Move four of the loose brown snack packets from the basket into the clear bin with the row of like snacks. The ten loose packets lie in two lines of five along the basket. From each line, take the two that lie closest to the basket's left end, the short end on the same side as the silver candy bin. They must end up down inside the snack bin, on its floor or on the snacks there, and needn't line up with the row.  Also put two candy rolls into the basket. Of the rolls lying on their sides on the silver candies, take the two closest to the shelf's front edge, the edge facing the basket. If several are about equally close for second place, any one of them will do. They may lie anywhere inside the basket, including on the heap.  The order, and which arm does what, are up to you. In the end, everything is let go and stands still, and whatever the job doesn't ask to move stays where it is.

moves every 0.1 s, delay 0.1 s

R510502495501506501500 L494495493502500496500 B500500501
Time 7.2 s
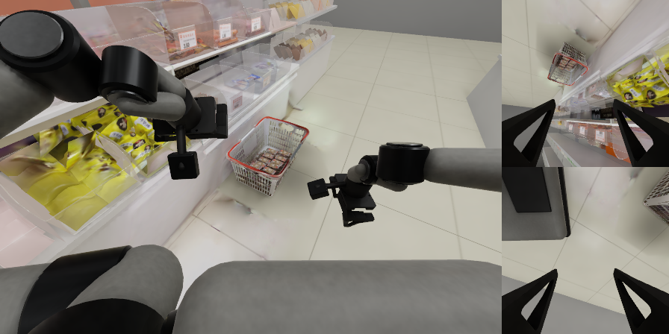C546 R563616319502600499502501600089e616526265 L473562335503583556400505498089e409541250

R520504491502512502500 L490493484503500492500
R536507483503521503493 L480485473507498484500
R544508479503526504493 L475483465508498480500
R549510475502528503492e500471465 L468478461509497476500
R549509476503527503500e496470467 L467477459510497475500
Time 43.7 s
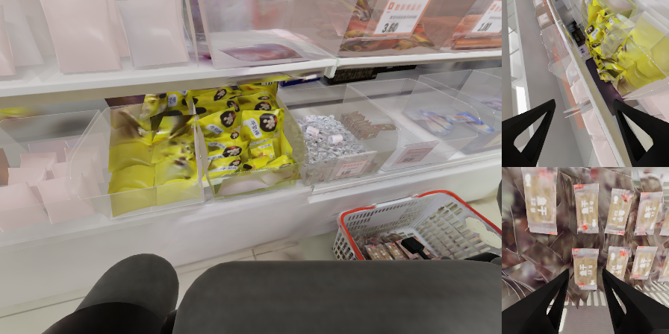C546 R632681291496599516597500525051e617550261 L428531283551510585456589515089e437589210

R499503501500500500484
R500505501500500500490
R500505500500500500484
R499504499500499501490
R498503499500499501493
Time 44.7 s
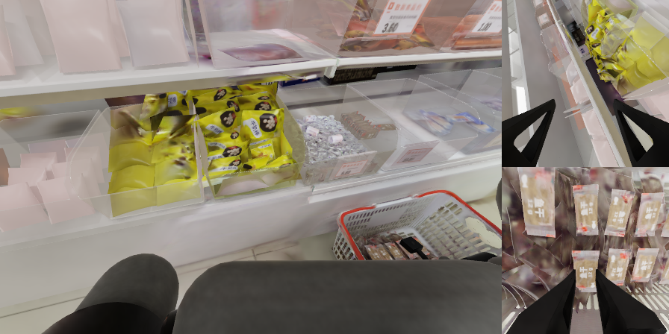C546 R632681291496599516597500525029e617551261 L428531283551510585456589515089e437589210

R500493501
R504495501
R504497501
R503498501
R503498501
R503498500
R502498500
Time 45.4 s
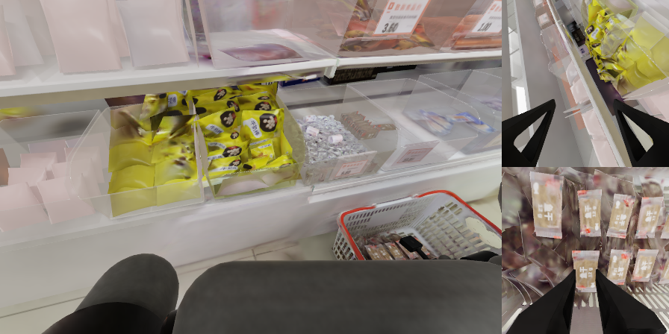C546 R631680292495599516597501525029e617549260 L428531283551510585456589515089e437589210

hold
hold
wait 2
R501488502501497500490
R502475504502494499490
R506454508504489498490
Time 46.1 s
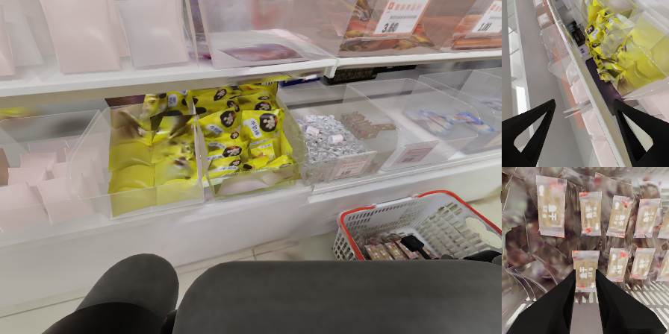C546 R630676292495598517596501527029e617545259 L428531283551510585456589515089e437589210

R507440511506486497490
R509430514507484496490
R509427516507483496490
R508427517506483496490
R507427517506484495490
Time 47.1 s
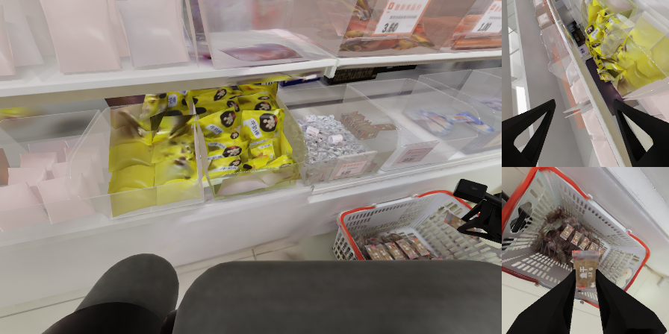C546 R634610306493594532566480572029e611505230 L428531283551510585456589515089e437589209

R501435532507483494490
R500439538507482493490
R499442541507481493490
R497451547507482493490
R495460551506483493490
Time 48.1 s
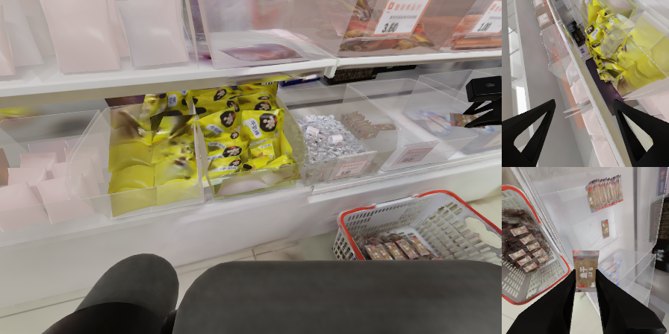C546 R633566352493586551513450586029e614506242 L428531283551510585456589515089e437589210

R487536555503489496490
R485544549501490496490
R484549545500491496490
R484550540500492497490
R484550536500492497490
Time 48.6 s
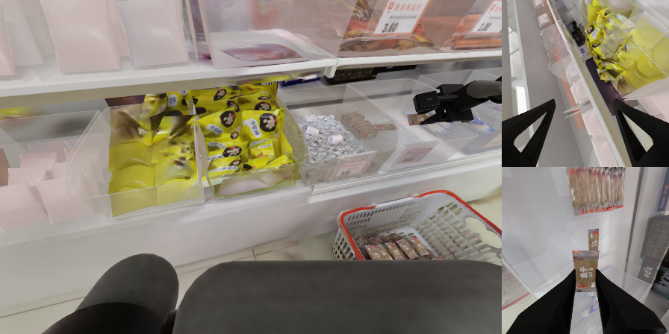C546 R630580375493584553497446584029e615519264 L428531283551510585456589515089e437589210

R485542525499494498490
R486533517499495499490
R492517509500497500518
R497507504500499500518
R498504501500499500513
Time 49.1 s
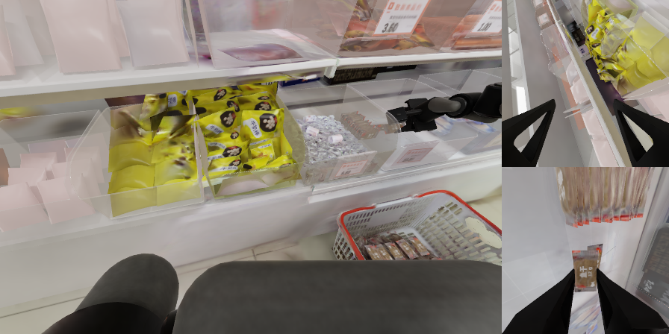C546 R626596387491584553488446583033e612531277 L428531283551510585456589515089e437589210

R499503500
R500504500
R499504499
R499504500
R499503500
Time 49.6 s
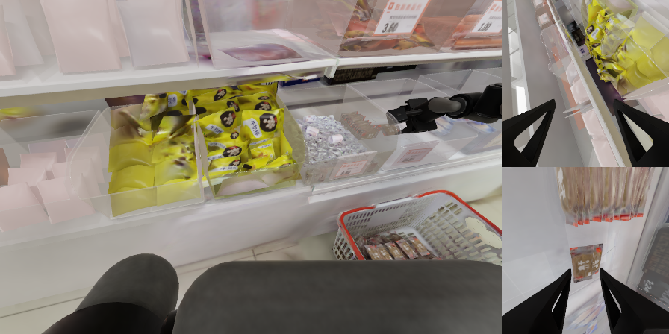C546 R626596387491584553488446583045e612532277 L428531283551510585456589515089e437589210

R498503500
hold
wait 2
R501490492500502501500
R502479484500503502500
R506462473500506503500
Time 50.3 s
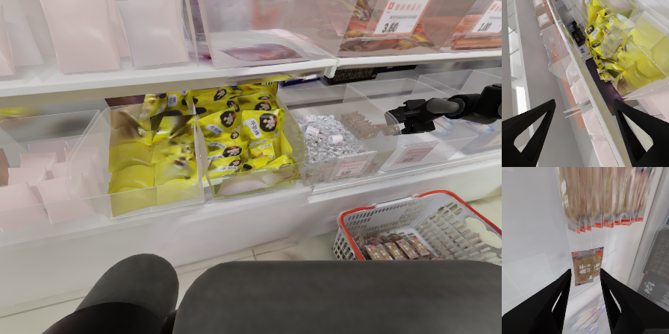C546 R623596385489585552488447584045e612530275 L428531283551510585456589515089e437589210

R514449466501509503500
R515445461501509503500
R513453457499509504500
R512463452498509504500
R511466451498510504500
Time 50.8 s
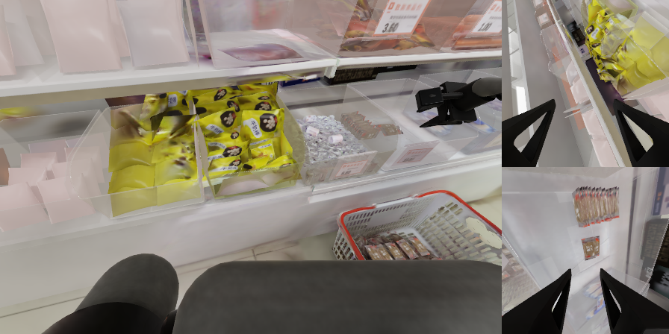C546 R625577370489584553501446584045e616515258 L428531283551510585456589515089e437589210

R510476447497513506500
R509484445496514507500
R506506441495517508500
R504521439495521510500
R499538447495521510506
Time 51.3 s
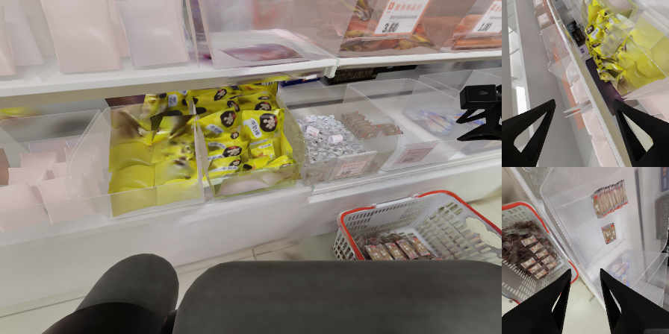C546 R627571341491586549528455585045e612503234 L428531283551510585456589515089e437589210

R499546457495521509506
R494555467496520510506
R491564470495520510500
R491570473494519509500
R490569479495518509500
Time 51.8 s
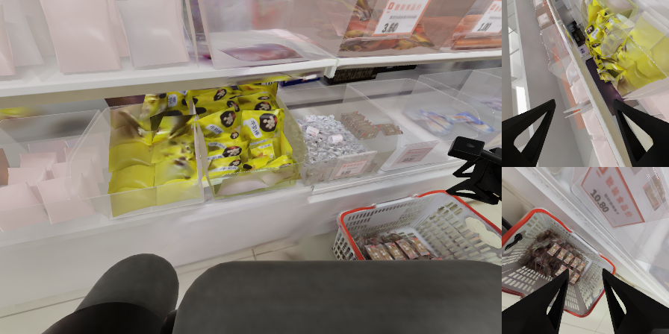C546 R626597321494589546564468570053e610504229 L428531283551510585456589515089e437589210

R487569483495517509500
R490568484494517508500
R488565488495515508500
R487563489495514508500
R487563489495514507500
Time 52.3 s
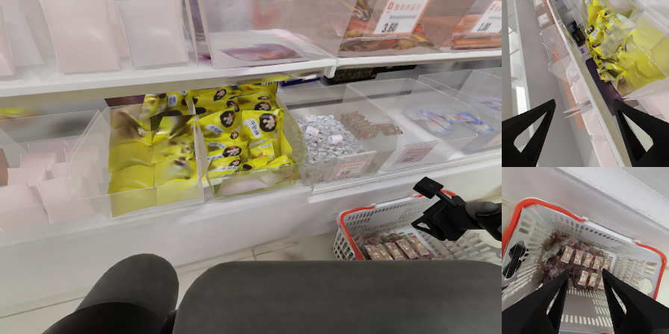C546 R621629315495591541585482550053e616515244 L428531283551510585456589515089e437589210

R487563490495515506500
R485564492496515507500
R485564495496515507500
R486562494496514506500
R486561494496514506500
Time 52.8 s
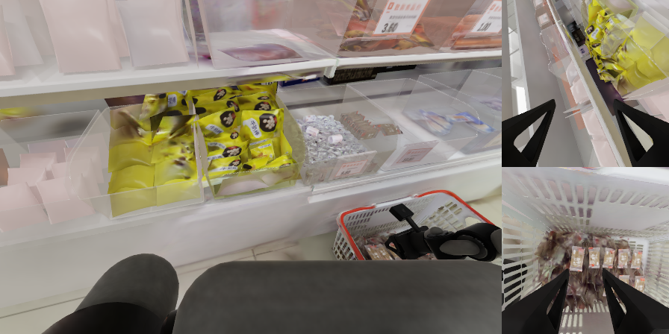C546 R616660311496593536596494526053e618536258 L428531283551510585456589515089e437589210

R488546496497510505500
R491532497497507504500
R496515499498504502500
R499505500
hold
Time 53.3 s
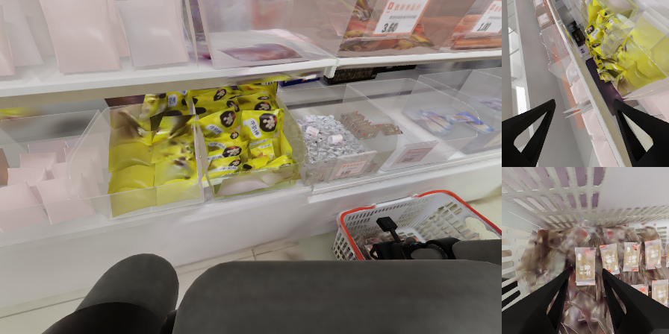C546 R613676310496594533599500514053e616551263 L428531283551510585456589515089e437589210

hold
hold
hold
hold
hold
hold
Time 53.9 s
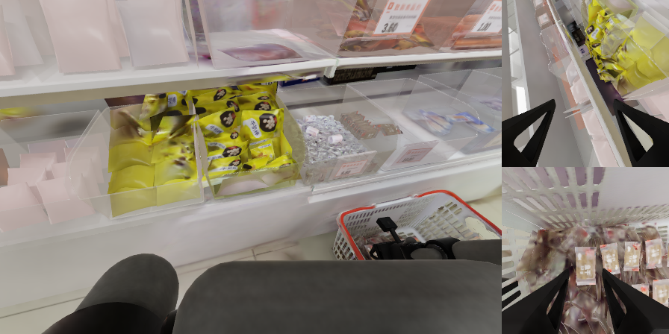C546 R613676310496594533599500514053e616551263 L428531283551510585456589515089e437589210

R500506501
R499511502
R497514501
R496514500
R498510500
R498505501
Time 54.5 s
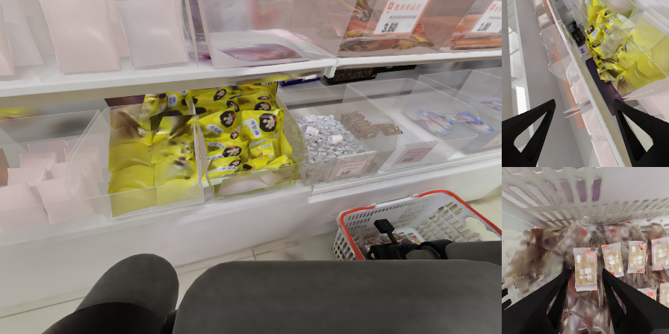C546 R613680310496595532599500512053e615554264 L428531283551510585456589515089e437589210

R498503501501498501490
R498503501501498501490
R499505501501499500484
R499506501501499500490
R498505502501499500484
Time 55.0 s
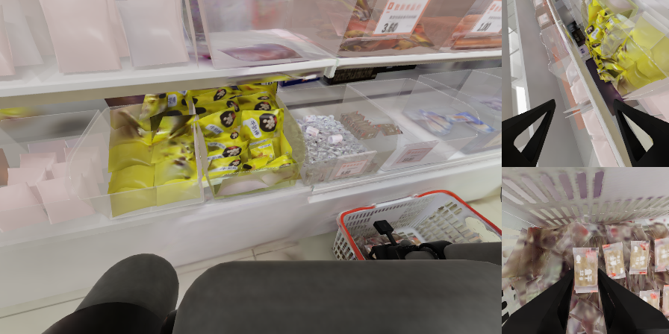C546 R613682310496595532599500513035e615556264 L428531283551510585456589515089e437589210

R497505501501499500489
R497504500501499501493
R497503500500499501493
R497500500500499501493
R497497500
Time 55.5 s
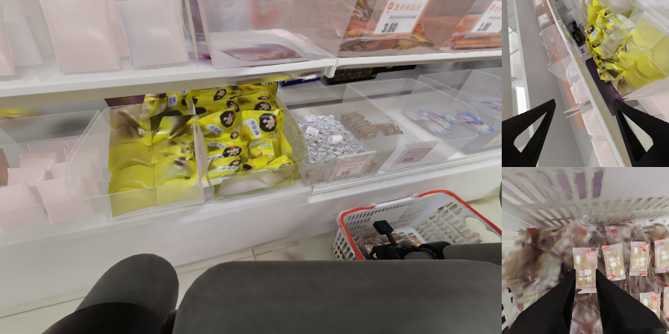C546 R613682310496594533599500513029e614556264 L428531283551510585456589515089e437589210

R499493500
R498491502
R498494502
R503497500
R502499499
hold
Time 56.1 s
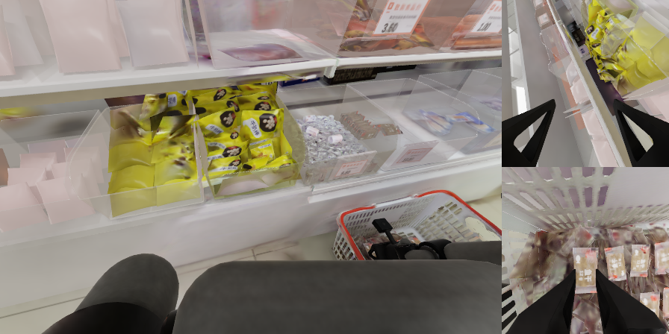C546 R611680311494594533599501514029e615554264 L428531283551510585456589515089e437589210

hold
hold
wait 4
R502489500501497499490
R504477500501494498490
R510459503502490495490
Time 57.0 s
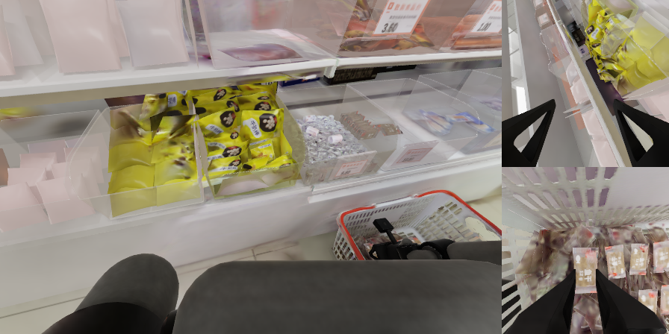C546 R611677310494594533599501516029e616551263 L428531283551510585456589515089e437589210

R514446506504488494490
R515440507504487494490
R516441506504486494490
R514442506504486494490
R513443506503487494490
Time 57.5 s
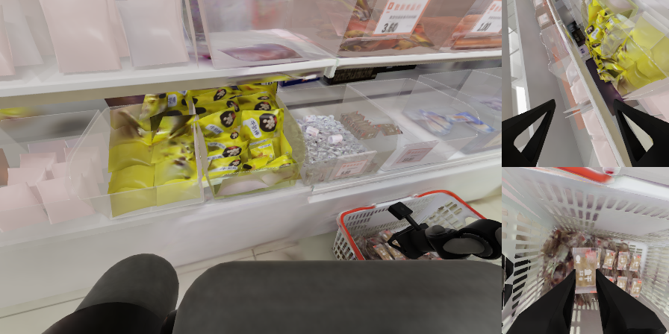C546 R615651312494593536592492538029e618529255 L428531283551510585456589515089e437589210

R514441507503486494490
R514440508504486494490
R515438508504485493490
R514437508503484493490
R514434512504484492490
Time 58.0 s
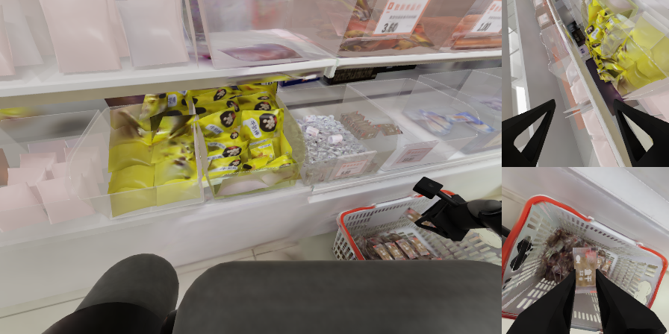C546 R620624314493592538580482557029e615512241 L428531283551510585456589515089e437589210

R515432515505484491490
R513432519505482491490
R513434520504482492490
R510439526505482492490
R510445529505482491490
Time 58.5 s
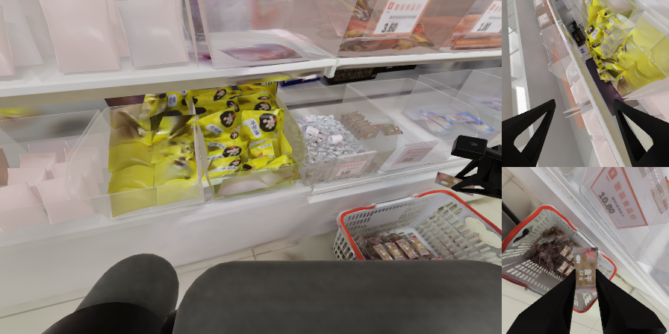C546 R625589322492590542553469579029e609503226 L428531283551510585456589515089e437589210

R509455533504482491490
R506461539504482491490
R499476548504482492490
R498486554503483492490
R496505553501485493490
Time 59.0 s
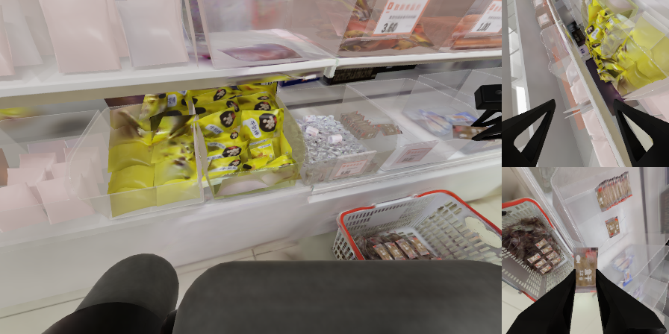C546 R631566341493588548523455586029e611503233 L428531283551510585456589515089e437589210

R492517552501486494490
R491530549500488495490
R491539548500489496490
R490543542499490497490
R490545537499492497490
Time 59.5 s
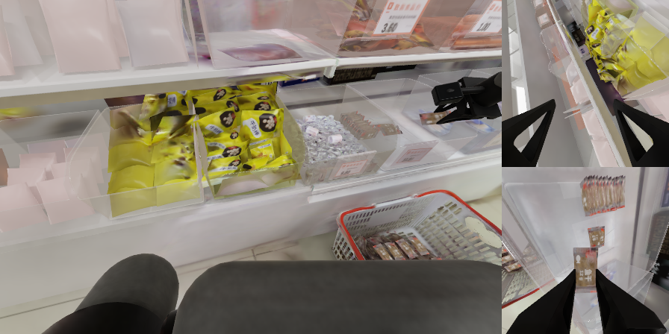C546 R631572364493587548502452587029e615512254 L428531283551510585456589515089e437589210

R490548530498493497490
R490549526498493497490
R491541518498494498490
R492533512498495499490
R495517506500497500518
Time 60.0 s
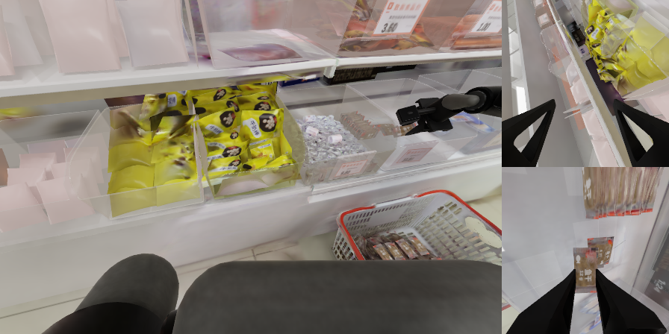C546 R628594379493589545489454588029e614526272 L428531283551510585456589515089e437589210

R497507503500499500518
R499504501500499500513
R499503500
R498503500
R499504500
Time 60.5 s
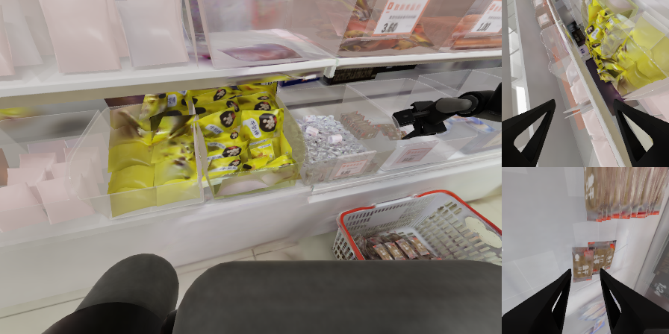C546 R627596380492589545488454588045e613528274 L428531283551510585456589515089e437589210

R500504500
R498503500
R499502500
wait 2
R500489495501501501500
R501476490502503502500
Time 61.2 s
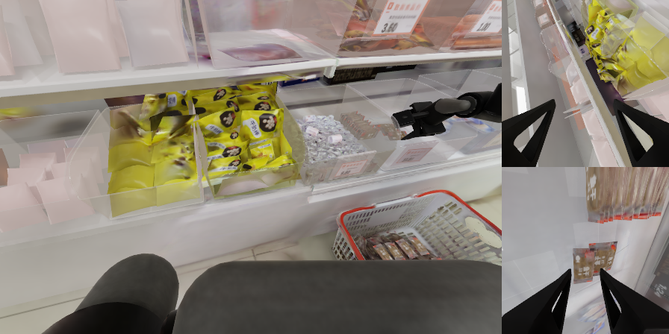C546 R627596380492589545487454588045e613527273 L428531283551510585456589515089e437589210

R504461482503505502500
R512449477503507502500
R512448470502508503500
R512452464501509503500
R512462457499509503500
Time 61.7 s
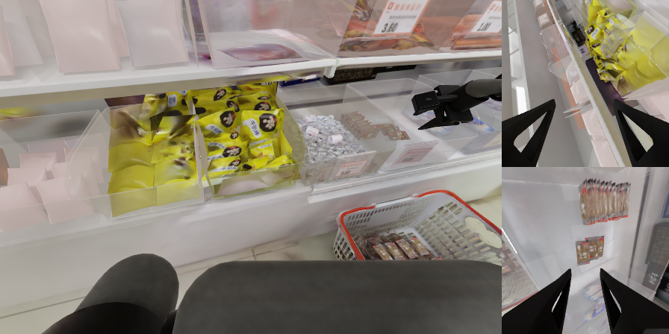C546 R626578369490587548496451587045e615516259 L428531283551510585456589515089e437589210

R513467454498510504500
R513480448497513506500
R512491442497515507500
R511512442496518508500
R510525447496519508500
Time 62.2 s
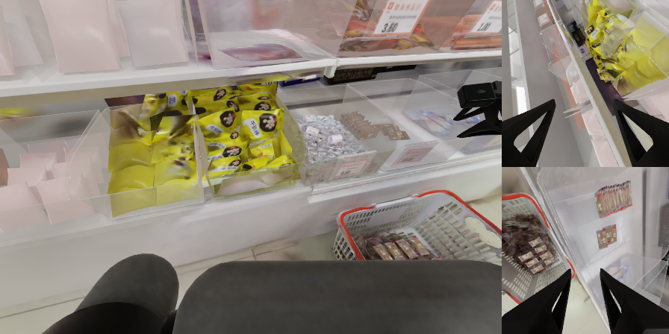C546 R630570344490589545518457588045e613505238 L428531283551510585456589515089e437589210

R505542455495519509506
R503550462496518509506
R501559469496518508506
R500567472495518508500
R497570477495518509505
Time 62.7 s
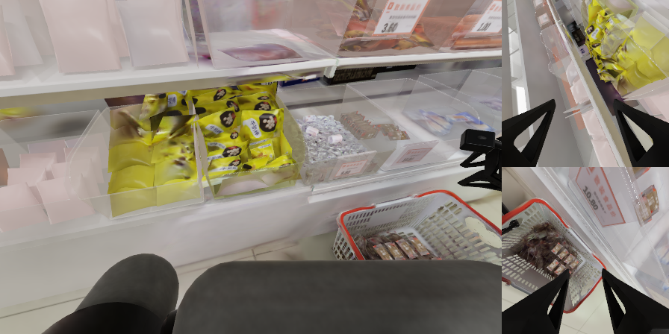C546 R632593325491590543551467579052e611504231 L428531283551510585456589515089e437589210

R495572481495517509500
R496569485495515508500
R495567487495514507500
R494564490495514506500
R491564491496513507500
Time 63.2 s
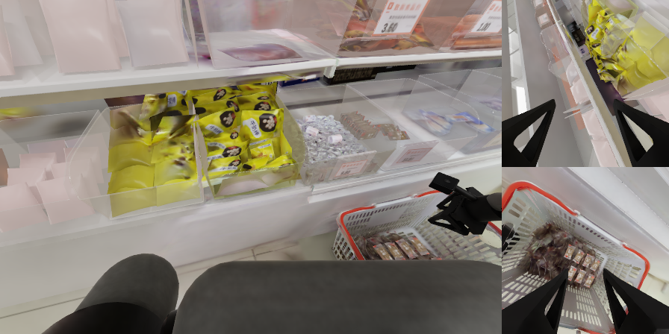C546 R631625317492592539575480563056e616514244 L428531283551510585456589515089e437589210

R492563492496513507500
R493563493496513506500
R492563497496513506500
R490566497496513507500
R490564496495512506500
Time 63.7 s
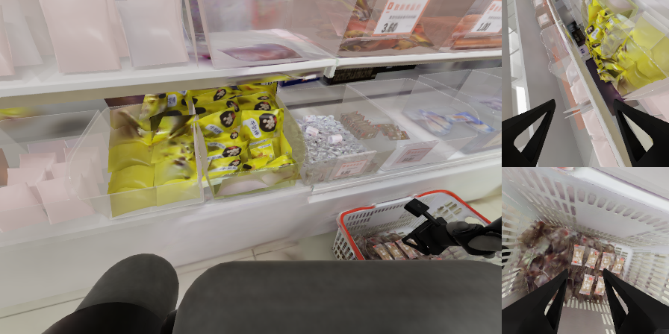C546 R629656314491593536589491545056e618534257 L428531283551510585456589515089e437589210

R490561495495512506500
R491546498497509505500
R493533497497506503500
R495517498498503502500
R498505500
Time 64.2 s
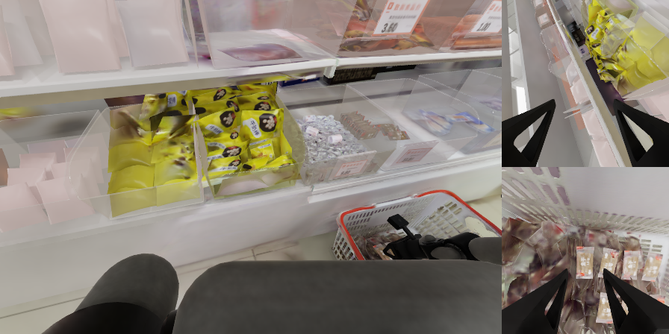C546 R627678314491594532595499532056e615553264 L428531283551510585456589515089e437589210

hold
hold
hold
R501506499499503501500
R502512499499503501500
R500516498
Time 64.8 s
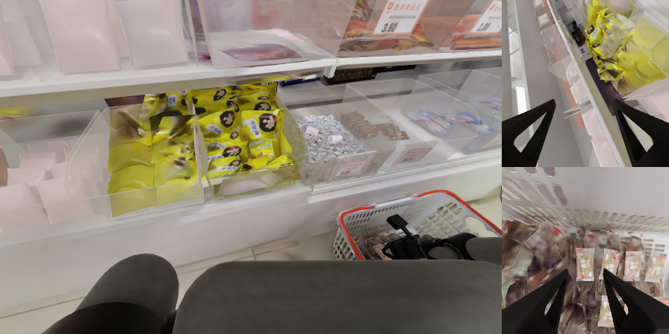C546 R627679314490594532595499530056e615554265 L428531283551510585456589515089e437589210

R496516497
R495515498
R497514500
R496514500
R495514499
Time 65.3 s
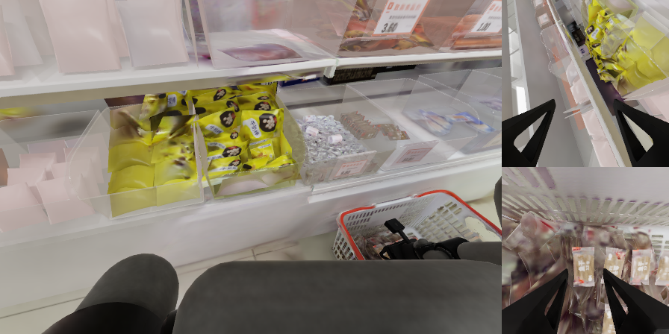C546 R628686314491594532596500528056e613561266 L428531283551510585456589515089e437589210

R494510499
R494507499
R495505499500499501487
R494505500500499502487
R495506500500499501483
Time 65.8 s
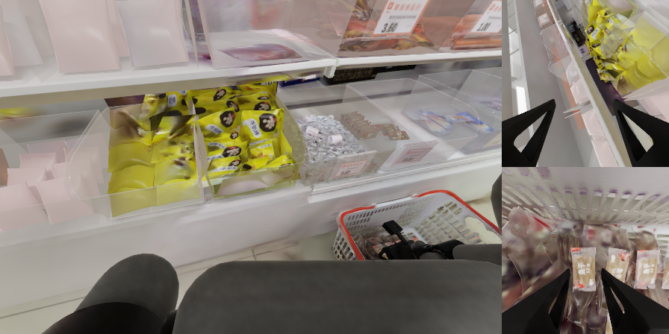C546 R627689313491594532596500528046e612564266 L428531283551510585456589515089e437589210

R499506500500499500491
R499506499500499500484
R499505498499500500489
R498504497499500500493
R498503498499500500493
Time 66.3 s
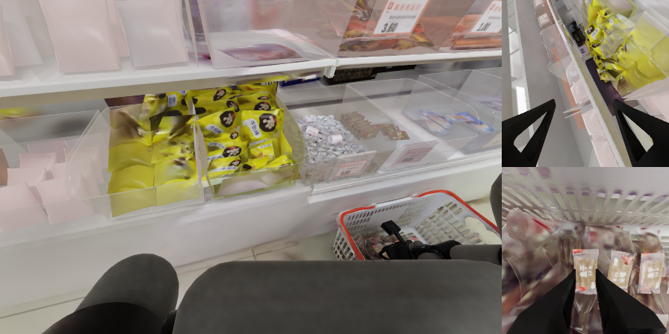C546 R627690314490594532596501528029e611565267 L428531283551510585456589515089e437589210

R498500498499500500493
R498498498
R501493499
R500491499
R501493500
R505496502
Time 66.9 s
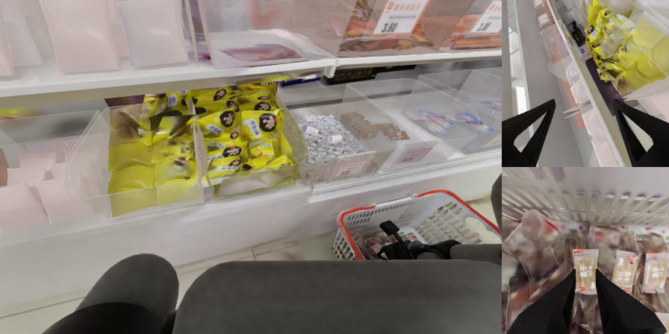C546 R624689313488594531596502528029e612564266 L428531283551510585456589515089e437589210

R504498502
R504498502
R503498502
R504498502
R503498501
R502500500
hold
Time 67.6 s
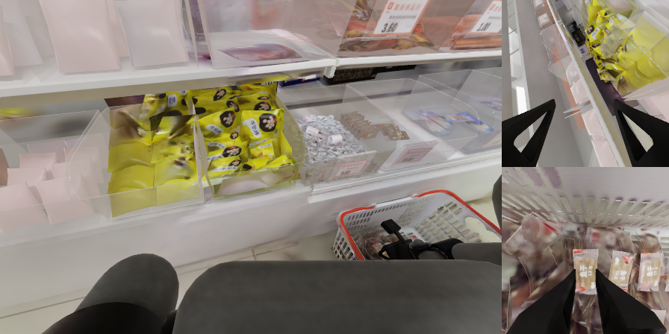C546 R625688314489594532596501528029e612562266 L428531283551510585456589515089e437589210

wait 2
R500488500501497499490
R501476500502494498490
R507455503504491496490
R511441505505488495490
R512434507505487494490
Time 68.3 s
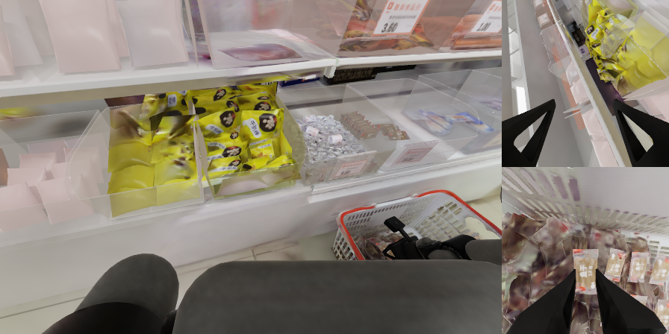C546 R624676312488594532593499537029e615551263 L428531283551510585456589515089e437589210

R513433508505487493490
R509436506504488494490
R509439504503488495490
R509440504503488495490
R509440505503488494490
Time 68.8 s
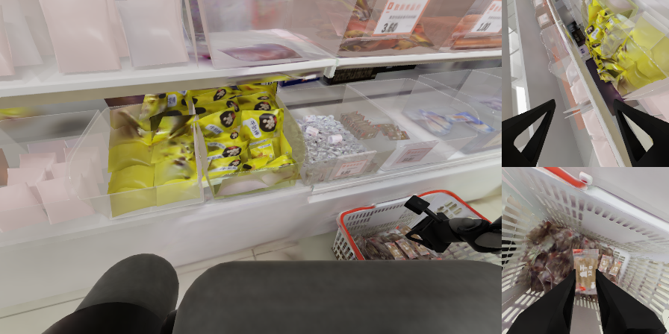C546 R628645315489593536582488556029e618526253 L428531283551510585456589515089e437589210

R508437506503488494490
R507436506504487494490
R507432508504486493490
R507430509504486493490
R507429513505485493490
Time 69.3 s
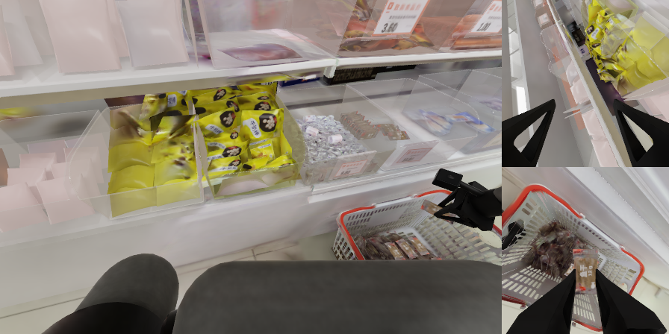C546 R630614317489592537565478573029e614509238 L428531283551510585456589515089e437589210

R507429517505484492490
R503434520505483492490
R501437525506483492490
R500448530505483492490
R499456534505484492490
